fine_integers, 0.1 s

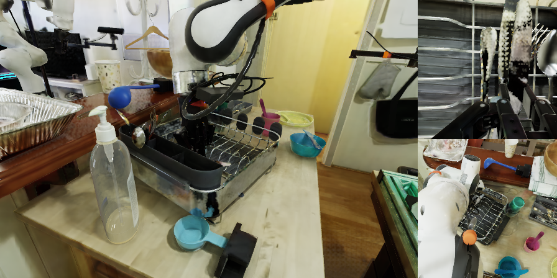R 605 188 84, -22 19 -96, 25 96 13, 18. Camera 391 614 380, 36 -82 -44, -91 -42 4
60455,18838,8419,-3369,-28671,-2397,1811

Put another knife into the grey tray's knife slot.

59191,19104,9901,-3371,-28137,-2413,41
